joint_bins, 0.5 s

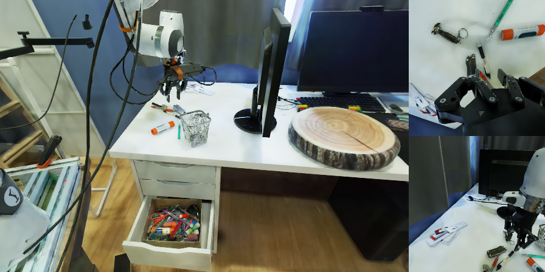R joints 24 49 30 -96 -25 142 -42, 421 547 97, -5 13 -99, -96 -29 1, 47. Camera 311 -322 500, 23 78 -58, 96 -29 0

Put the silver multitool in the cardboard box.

133 137 128 146 128 120 126 133
